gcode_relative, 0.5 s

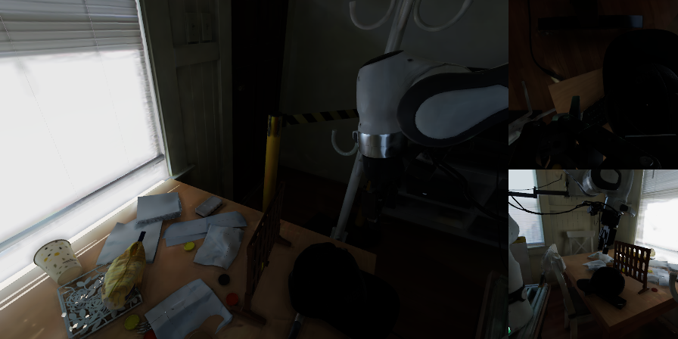R 368 73 257, -27 -7 -96, 0 100 -8, 88. Camera 288 590 642, 59 -61 -53, -71 -70 3

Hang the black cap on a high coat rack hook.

G91 G1 X-11.5 Y-20.2 Z-31.4 A15.8 B-1.1 C-3.3 S48.8
